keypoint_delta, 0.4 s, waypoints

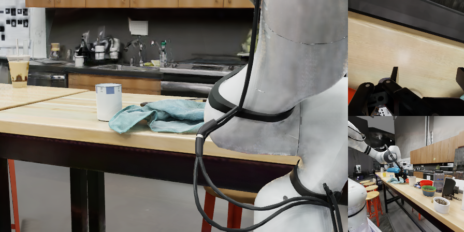R 275 170 1088, 1 97 24, -99 -2 14, 83. Camera 272, 0 18 98, 100 0 0

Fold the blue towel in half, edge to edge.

R398511521517466558552512495
